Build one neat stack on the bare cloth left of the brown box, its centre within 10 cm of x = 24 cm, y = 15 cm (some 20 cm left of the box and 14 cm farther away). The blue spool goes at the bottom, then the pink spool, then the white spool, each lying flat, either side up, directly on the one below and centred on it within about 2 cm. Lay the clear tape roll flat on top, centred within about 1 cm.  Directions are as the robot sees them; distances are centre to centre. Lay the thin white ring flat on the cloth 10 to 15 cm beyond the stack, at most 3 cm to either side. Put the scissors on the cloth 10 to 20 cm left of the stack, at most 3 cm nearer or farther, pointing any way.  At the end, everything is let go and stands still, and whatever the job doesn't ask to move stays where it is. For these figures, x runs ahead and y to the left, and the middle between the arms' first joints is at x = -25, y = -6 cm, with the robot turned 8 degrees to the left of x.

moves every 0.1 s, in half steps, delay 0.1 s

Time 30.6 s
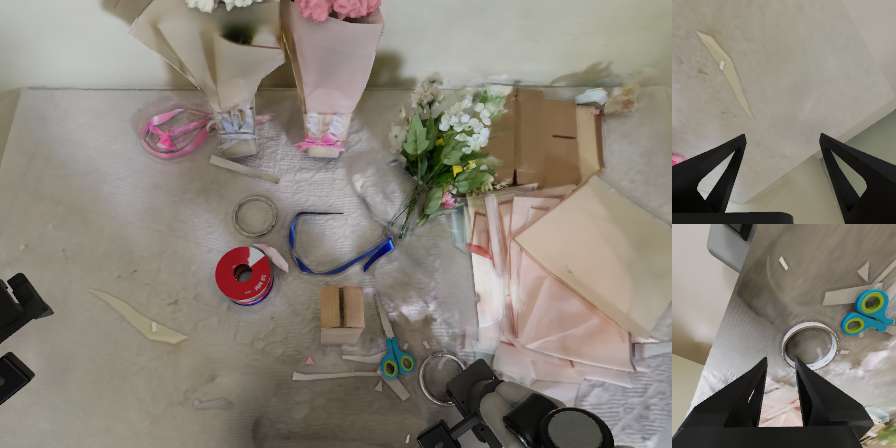C568 R557680244500600499445501583034e600563203 L393657268499600500428500431088e399563197

R504500505
R504500505
R502500504
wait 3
R499510502
R498520503
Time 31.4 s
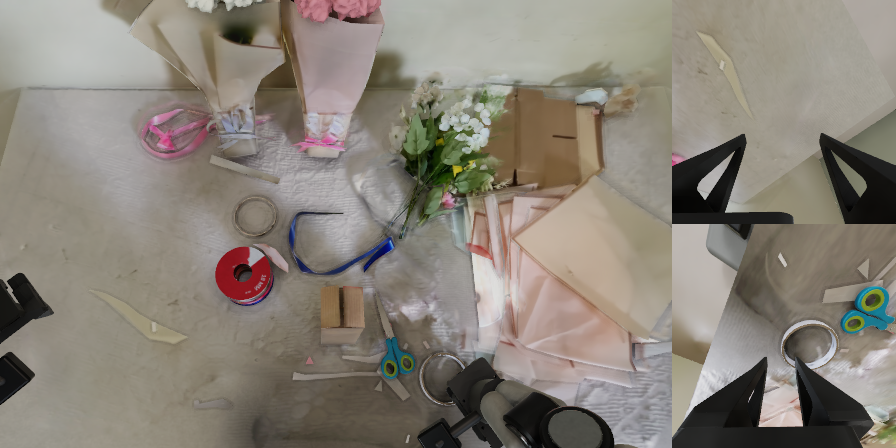C568 R557680245500600499445501584034e600564203 L393657268499600500428500431088e399563197

R497528501
R497528501
R498524499
R498518499
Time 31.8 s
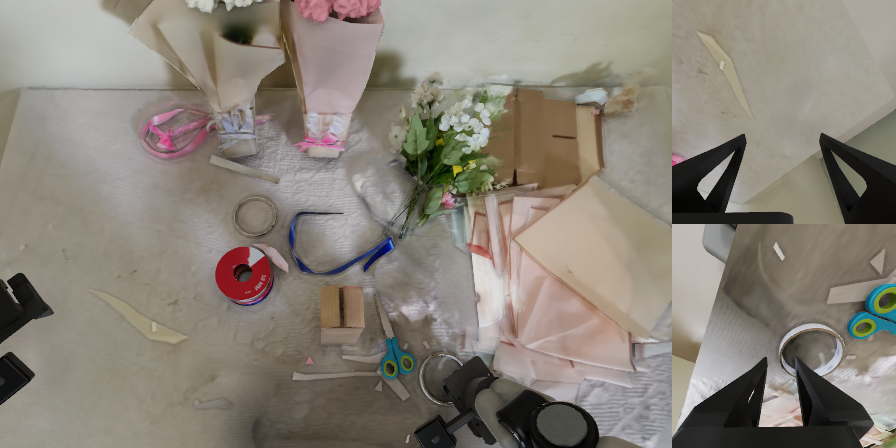C568 R557685246500600499445501584034e599567206 L393657268499600500428500431088e399563197

R498512499
R500510500
R500506500500500500465
R501504498500500500465
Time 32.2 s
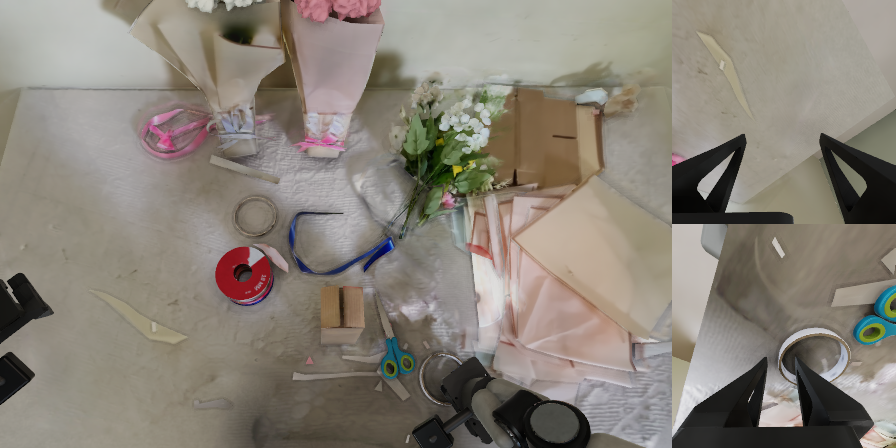C568 R557688245500600499445501584027e599569207 L393657268499600500428500431088e399563197

R500500500500500500481
hold
R500490500
R500478500
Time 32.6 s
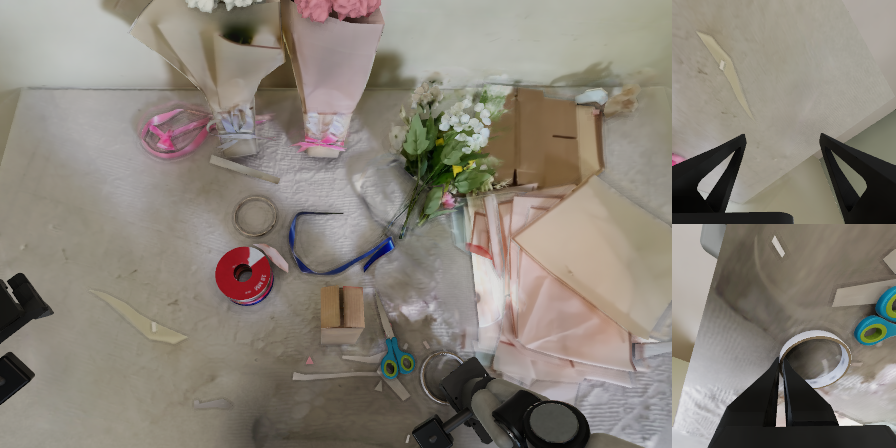C568 R557688246500600499445501584004e599568207 L393657268499600500428500431088e399563197

R499464497
R502454497
R503458495
R501466491
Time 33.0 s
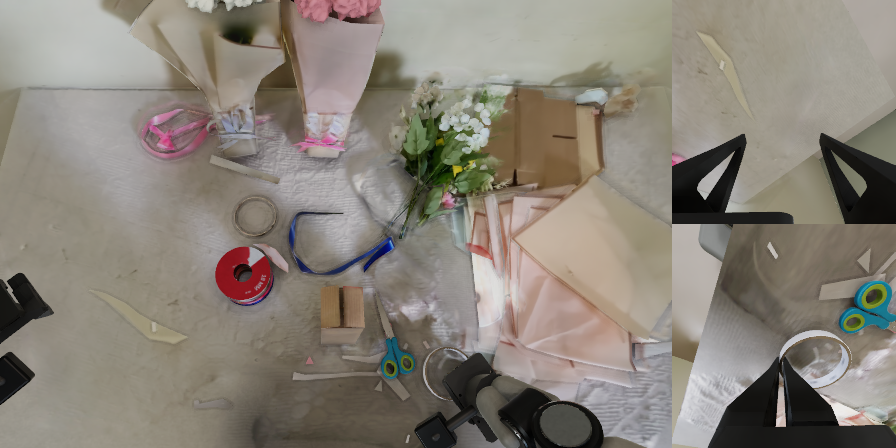C568 R557681247500600501445499584004e599565205 L393657268499600500428500431088e399563197

R499480490
R499492490
R499498490
R499498490
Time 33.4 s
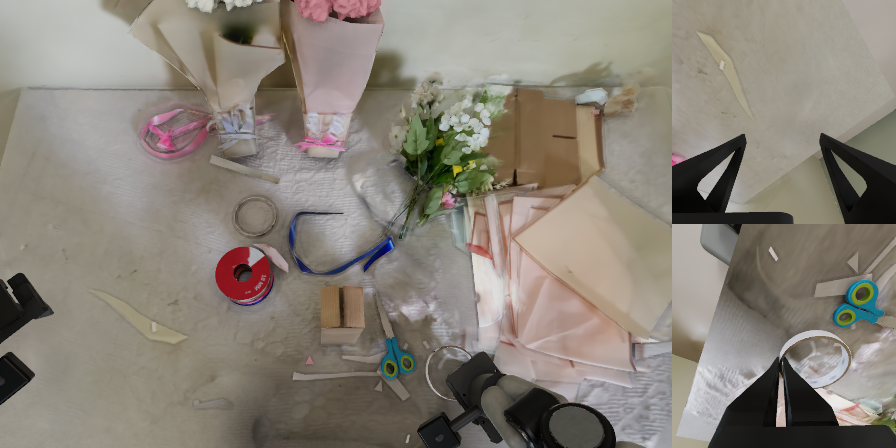C568 R557678247500600501446499584004e600563203 L393657268499600500428500431088e399563197

R499498494
R499498497
hold
hold
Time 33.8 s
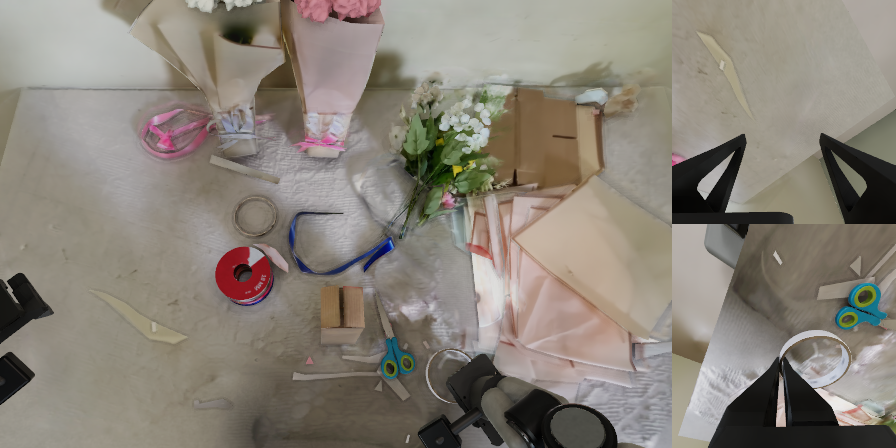C568 R557678246500600500445500584004e599563203 L393657268499600500428500431088e399563197

hold
R479496496
R458494491
R418488487
R390484485
R365482480
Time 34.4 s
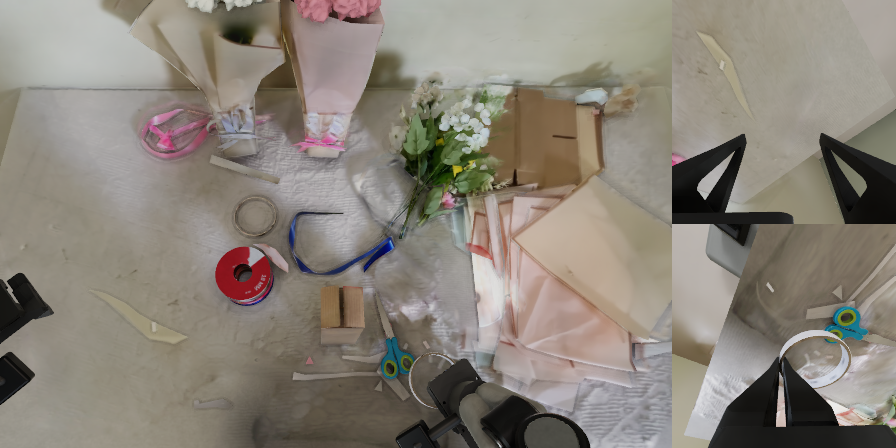C568 R547676244501600500446501584004e598565207 L393657268499600500428500431088e399563197

R361484478
R355488481
R350486492
R351486508
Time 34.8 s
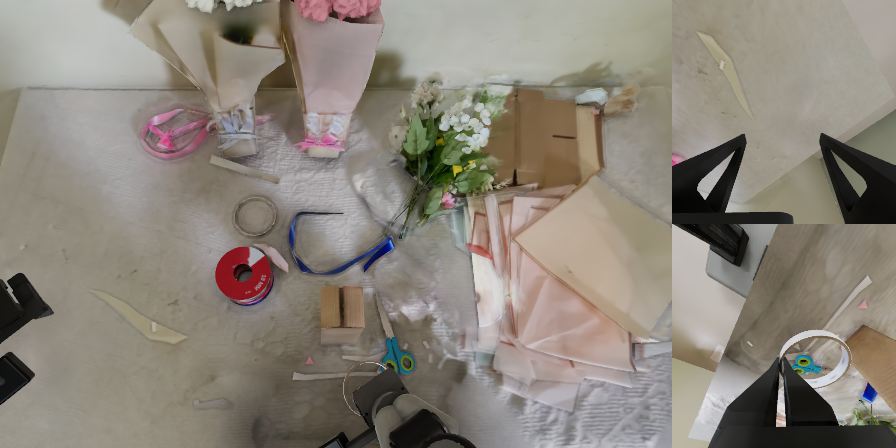C568 R520672241501600500446501584004e589575224 L393657268499600500428500431088e399563197

R354488519
R369486553
R379482571
R400480597
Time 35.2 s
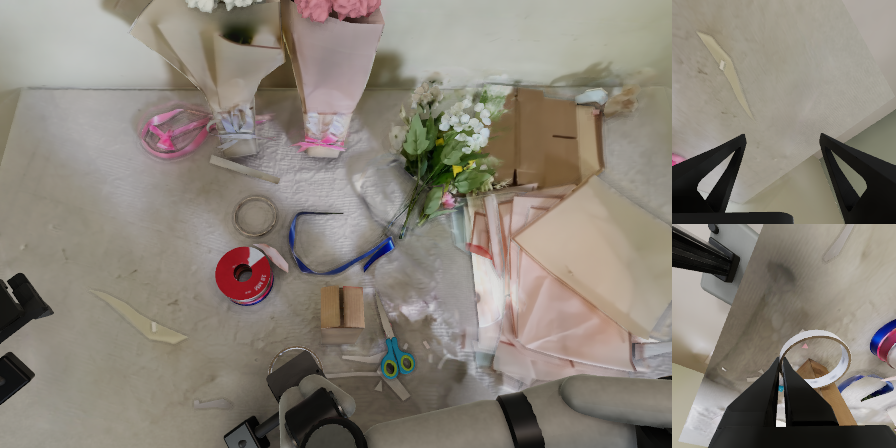C568 R493669249501600499445501584004e570585240 L393657268499600500428500431088e399563197

R415478607
R433480609
R442478610
R455486597
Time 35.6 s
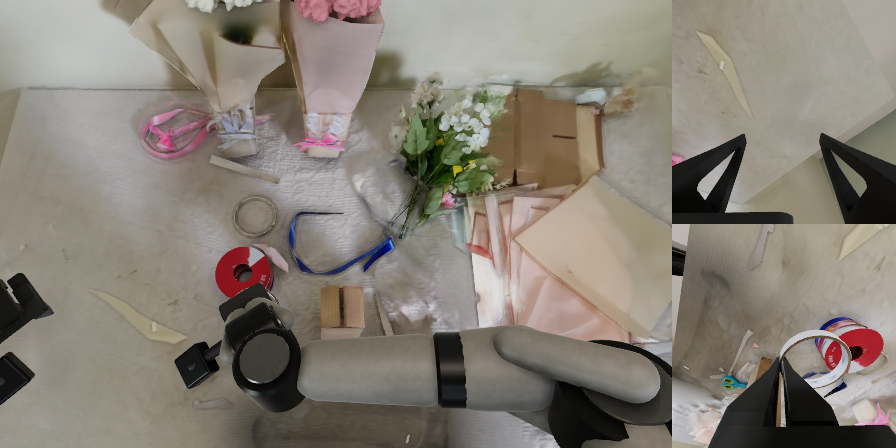C568 R478665271501600499446501584004e556586246 L393657268499600500428500431088e399563197

R463490588
R475506556
R482520531
R489532510
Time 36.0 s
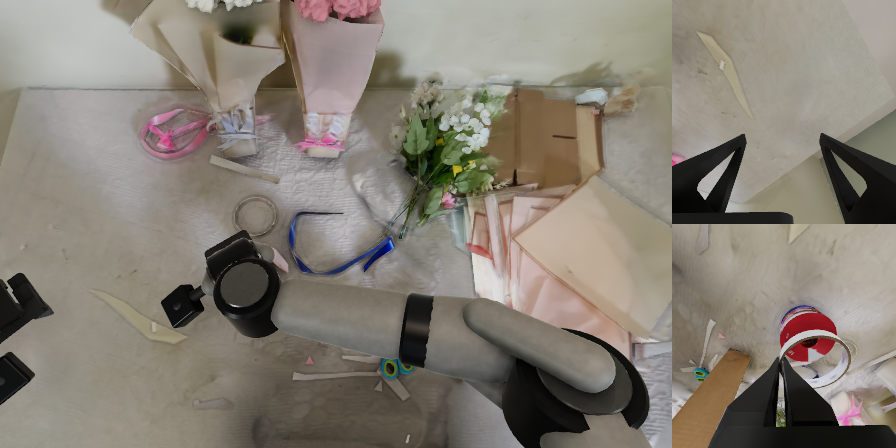C568 R473664287501600500446500584004e548586248 L393657268499600500428500431088e399563197

R494536501
R494522501
R492510502
R492502504
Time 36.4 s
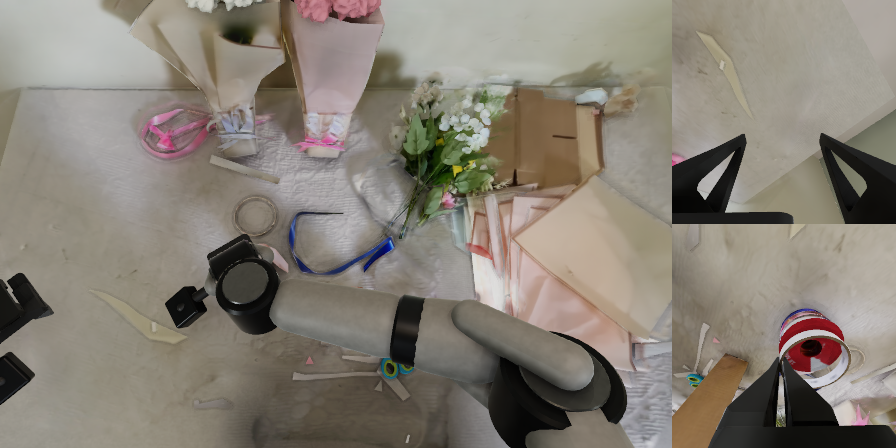C568 R473669287501600498446502584004e546589248 L393657268499600500428500431088e399563197

R492502504
R494502506
R495502504
R496502502
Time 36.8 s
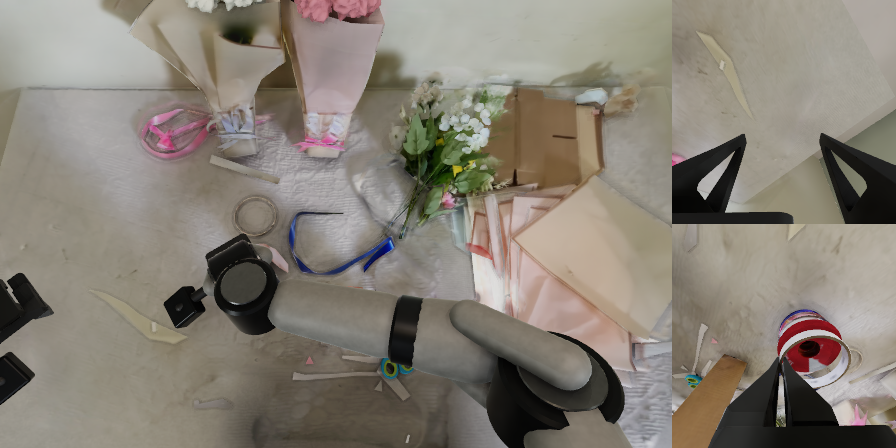C568 R472669287501600499445501584004e546589248 L393657268499600500428500431088e399563197

hold
hold
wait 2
R500508500498500499496
R500514500
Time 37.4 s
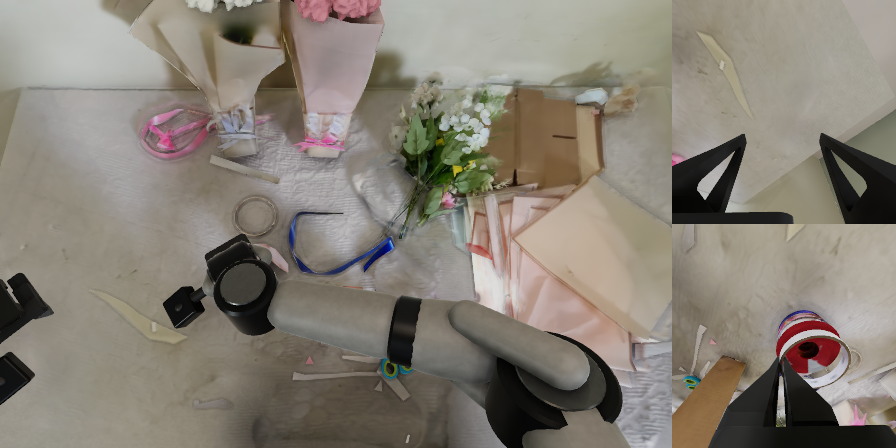C568 R472670287501600499445501584004e546590248 L393657268499600500428500431088e399563197

R501516498
R499514497
R499512497497498501524
R499510497497498501524
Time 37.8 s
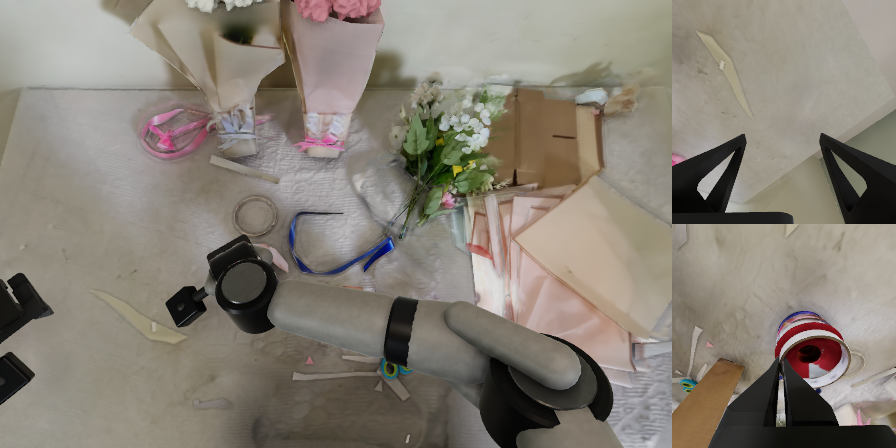C568 R472672287501600499445502584007e545591248 L393657268499600500428500431088e399563197

R501506498498500499518
hold
R498480499
R500464500
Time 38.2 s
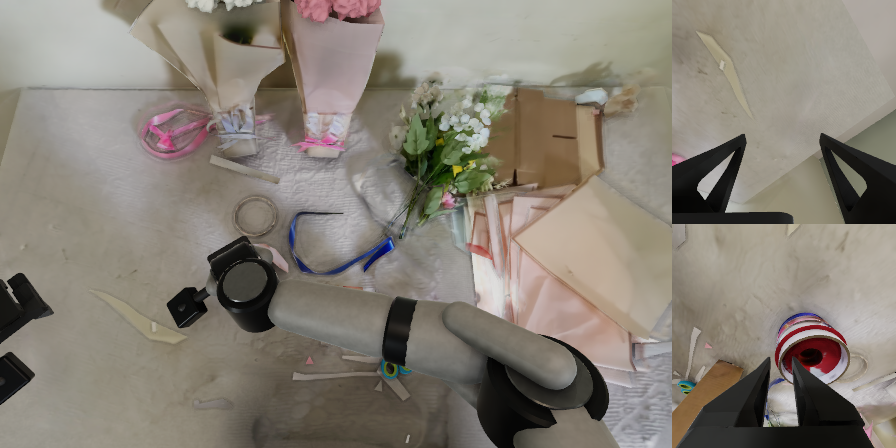C568 R472673287501600498445502583026e545591248 L393657268499600500428500431088e399563197

R513450509500496500500
R530444524500494500500
R567446544501484498500
R592446553499474497500
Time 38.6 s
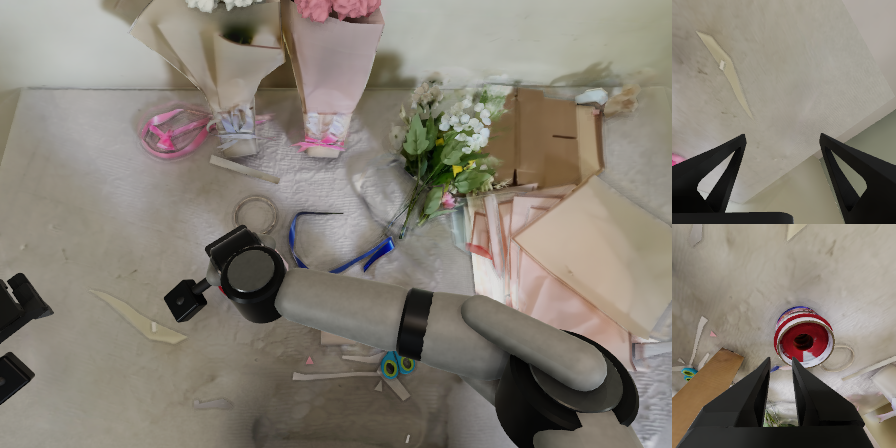C568 R474665290499600499440501580026e549586248 L393657268499600500428500431088e399563197

R621448556499468497505
R634454552501462498505
R645466531501458498506
R647472517501454498505
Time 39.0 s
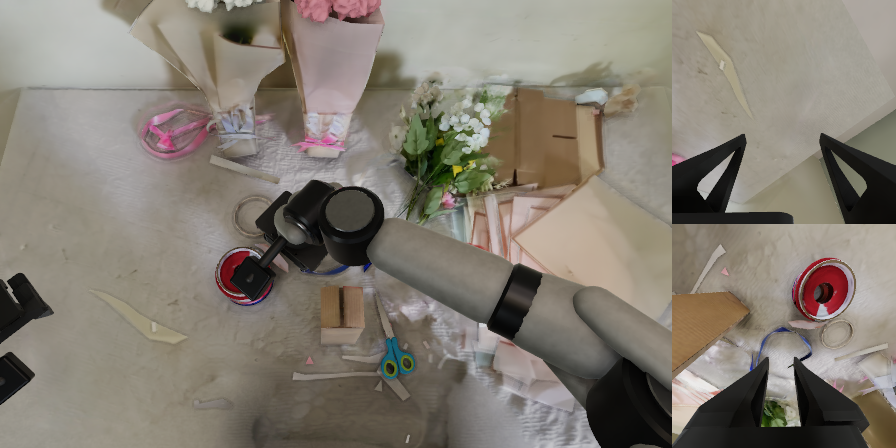C568 R495656299498600498420500560031e564578244 L393657268499600500428500431088e399563197

R647486498503452499507
R639496481504452501505
R621520450503454499500
R596536427500454500500
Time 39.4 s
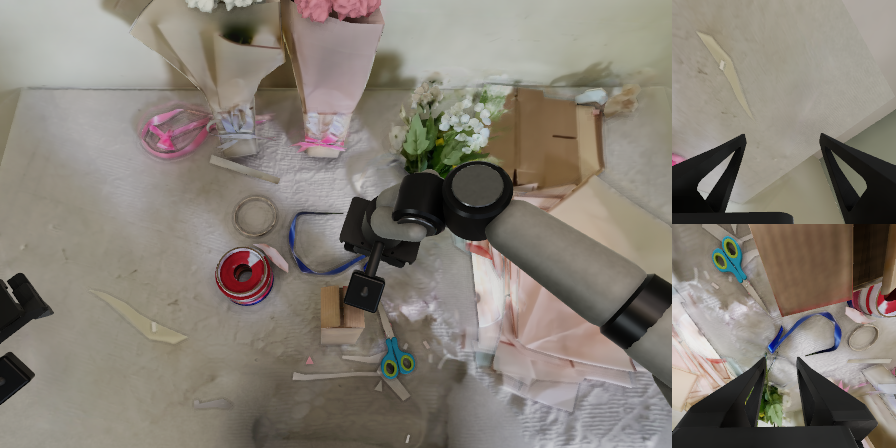C568 R522654297498600500404498527038e579573236 L393657268499600500428500431088e399563197

R556556408499454502500
R529568404499460502500
R504572410497468501500
R489564426499474502500
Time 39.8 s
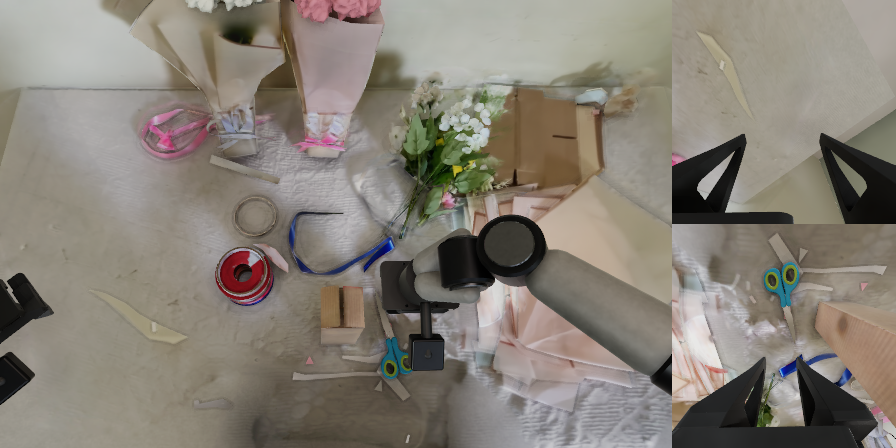C568 R532666279498600499400498496038e587574229 L393657268499600500428500431088e399563197

R485552454502482501500
R486550470500490500500
R492542487
R492534495
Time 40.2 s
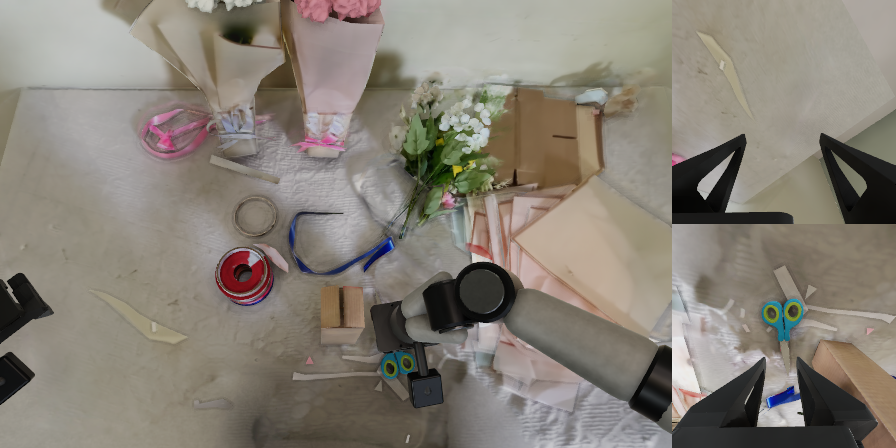C568 R530677270498600499401498483038e588579228 L393657268499600500428500431088e399563197

R499518502
R500506500
hold
hold
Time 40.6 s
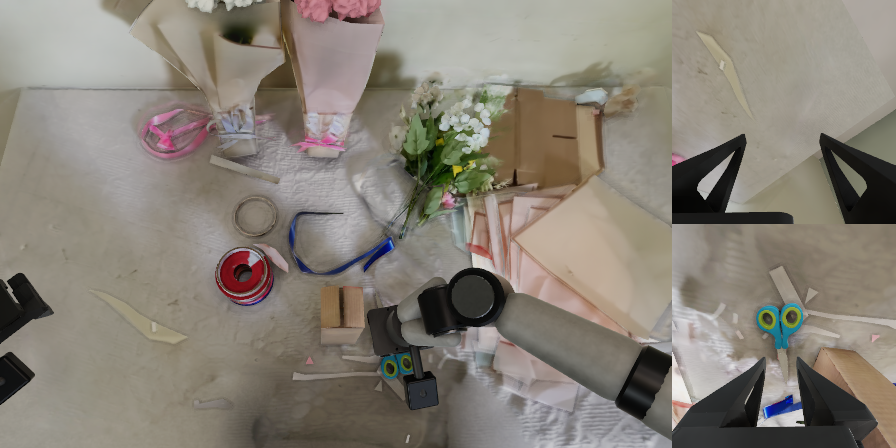C568 R530680270498600498401497483038e587582229 L393657268499600500428500431088e399563197

R497510501502502501500
R497522501502506501500
R497530498
R499532497
R498524499
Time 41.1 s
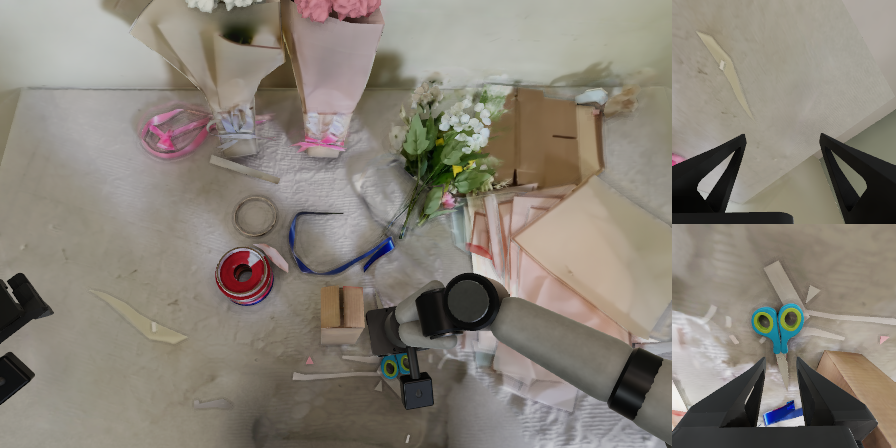C568 R529684270497600499401497485038e587584229 L393657268499600500428500431088e399563197

R498520499
R498514499
R500510500
R500506500500502500462
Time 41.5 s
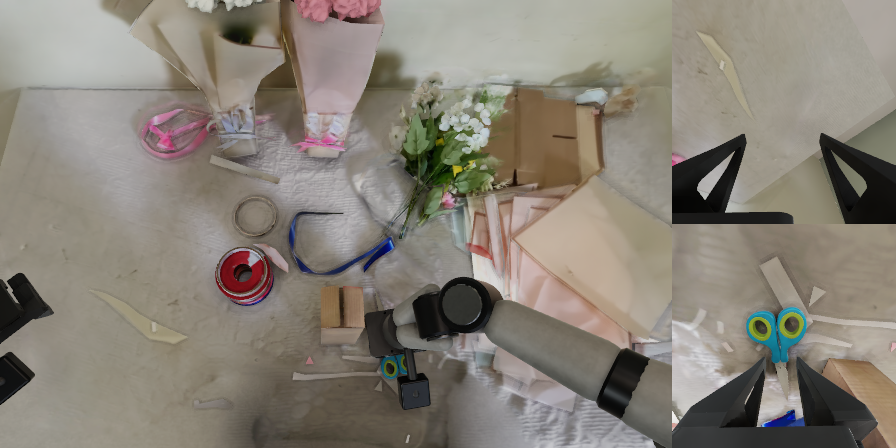C568 R529688270497600499401497485038e586586230 L393657268499600500428500431088e399563197

R499506502500502500462
R499504502500500500477
R500502500500500500477
R500492500500500500477
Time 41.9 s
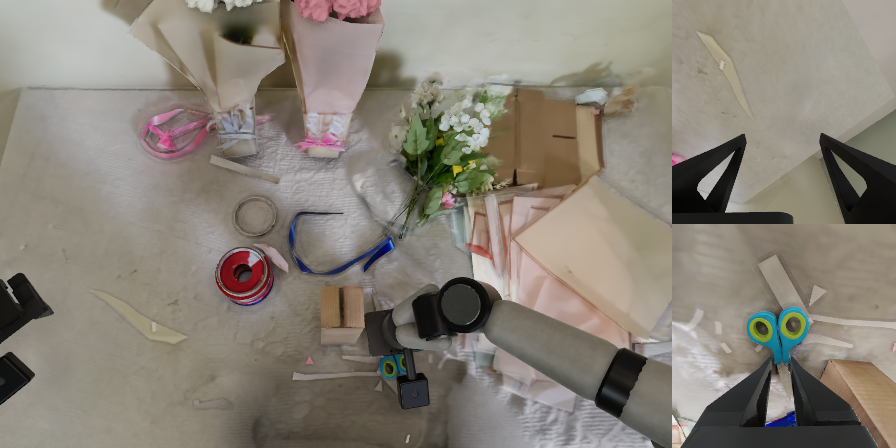C568 R529688270497600499401497485023e586586230 L393657268499600500428500431088e399563197

R500482500
R502466501
R503452502
R508454505
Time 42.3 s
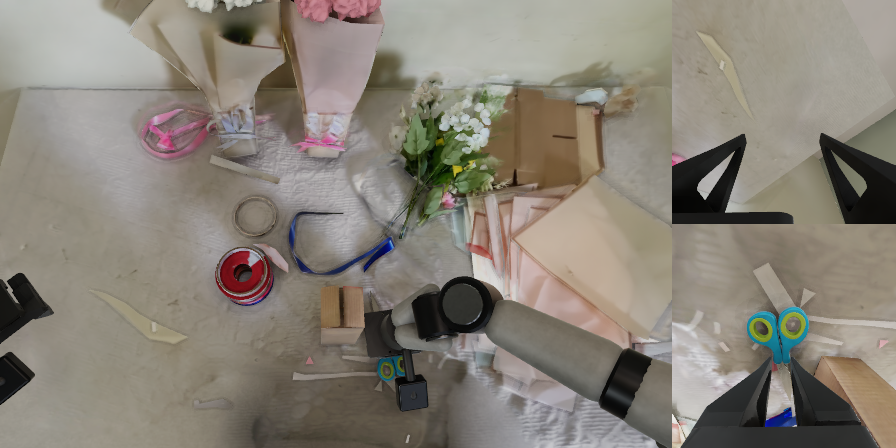C568 R528685269495600498401495486023e587585229 L393657268499600500428500431088e399563197

R509464504
R509480501
R507490500
R508496498
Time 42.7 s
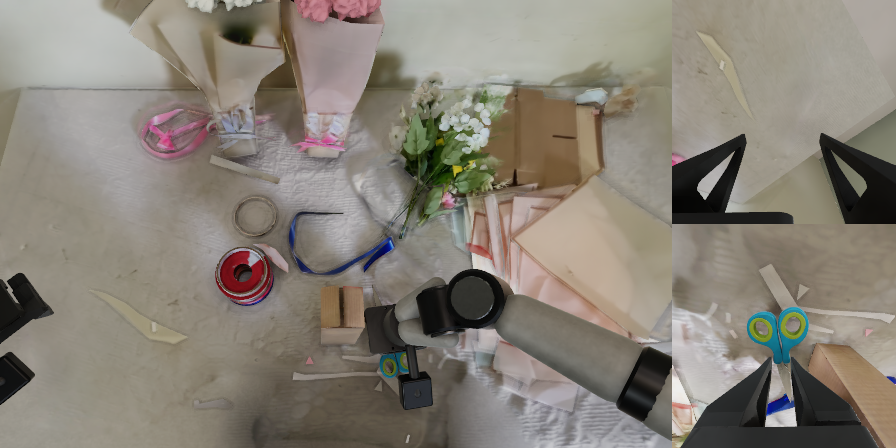C568 R528679270495600499401495486023e587581229 L393657268499600500428500431088e399563197

R508496498
R506496499
R506496499
R504496501
R503498499
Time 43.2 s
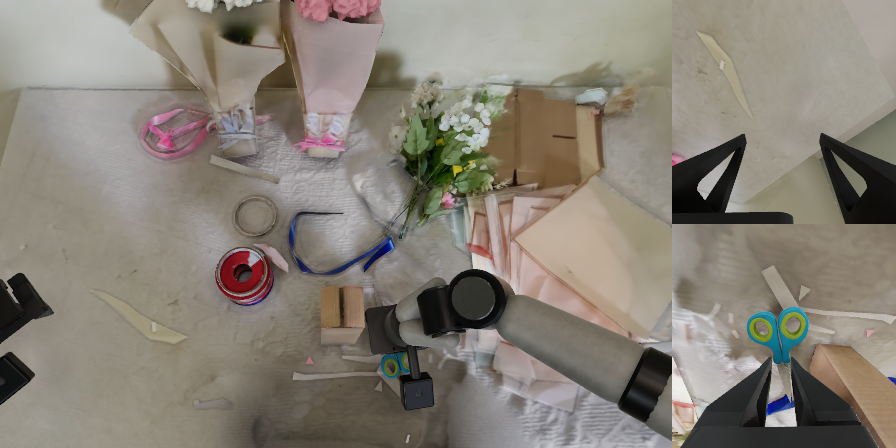C568 R528679270496600499401496486023e588581228 L393657268499600500428500431088e399563197

hold
hold
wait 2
R503488517
R506476535500502500490
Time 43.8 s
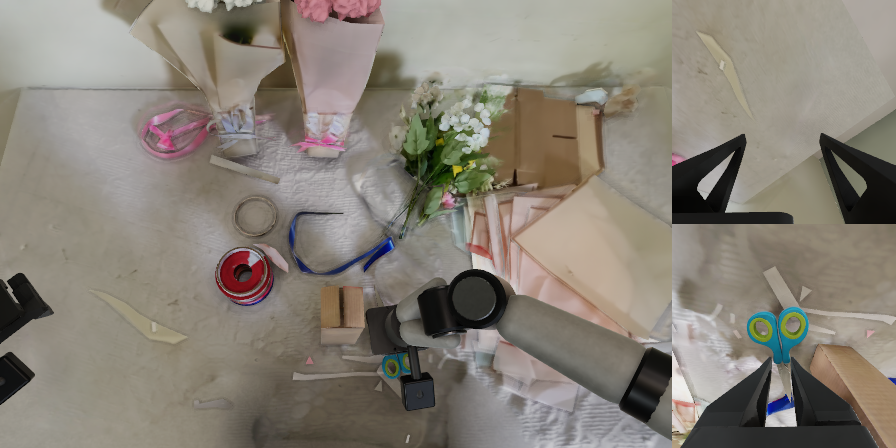C568 R529679269497600498401496486023e587580229 L393657268499600500428500431088e399563197

R509454573502506501490
R506436597505508503490
R494424611507510504490
R484422609504510505490
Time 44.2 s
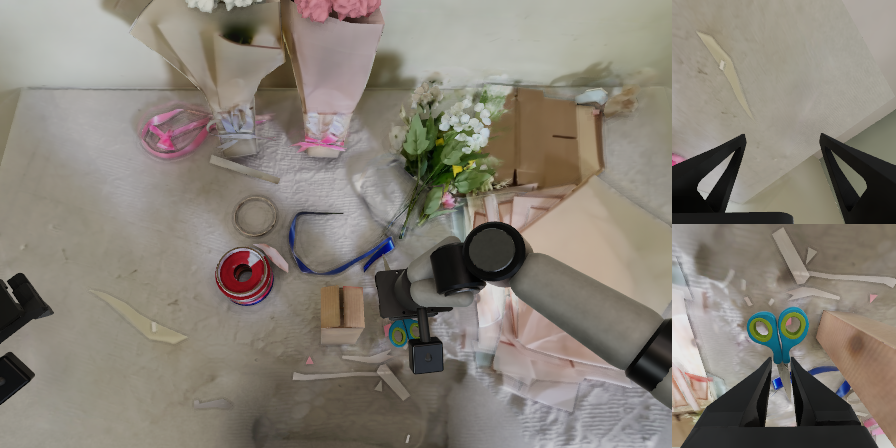C568 R531669284496600499401495491023e584577232 L393657268499600500428500431088e399563197

R453426601504510505490
R429430590504512505490
R391448560503512507490
R370462541504514508490
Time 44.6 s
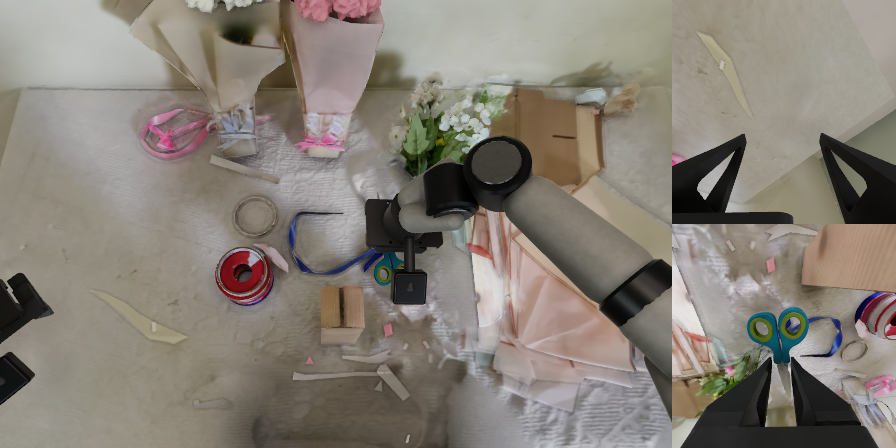C568 R523655303493600502400493501023e573575240 L393657268499600500428500431088e399563197

R356484518504516508490
R356498504504518508490
R359512489504518508490
R355522477504518508490
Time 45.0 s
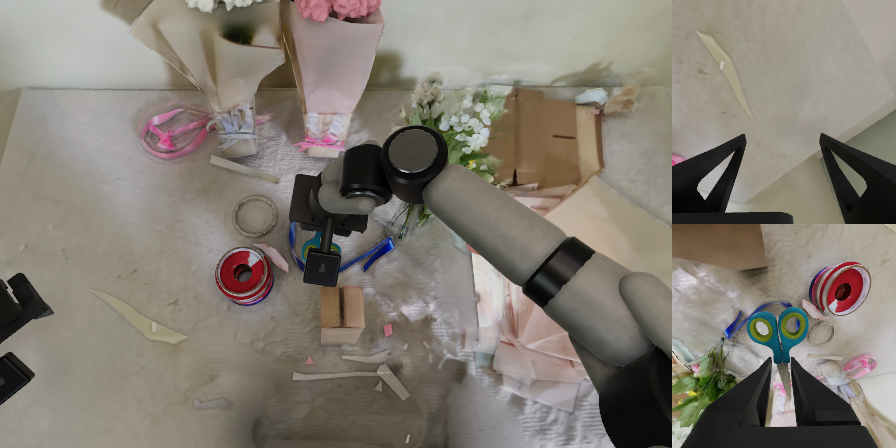C568 R497651308489599508402488513023e562577245 L393657268499600500428500431088e399563197

R358534469503518509490
R364542463503518509490
R367550463503518509490
R363552460505518511490e421564503
